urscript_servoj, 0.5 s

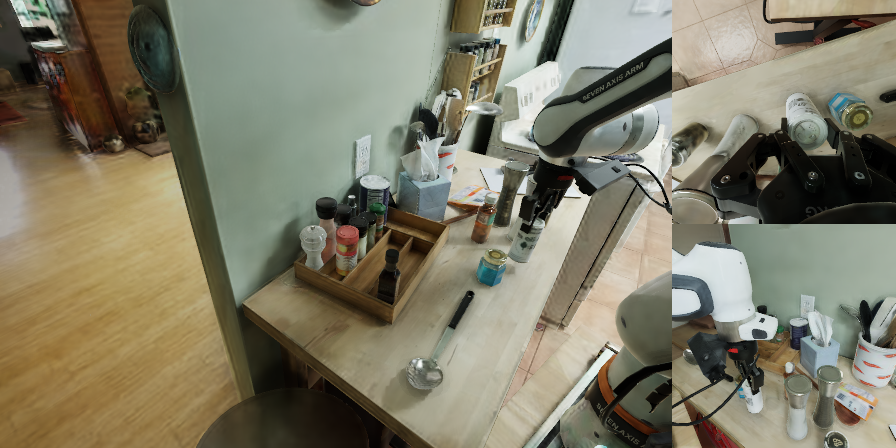R joints -16 -22 -23 -154 -8 136 -30, 313 -243 132, 2 -1 -100, 5 100 -1, 51. Camera 40 527 592, 67 -48 -56, -58 -81 0
servoj([-0.2806, -0.3756, -0.4004, -2.6935, -0.1476, 2.3767, -0.5167])
rq_move(109)

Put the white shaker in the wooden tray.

servoj([-0.2935, -0.3871, -0.3823, -2.6747, -0.1502, 2.3274, -0.5224])
rq_move(223)
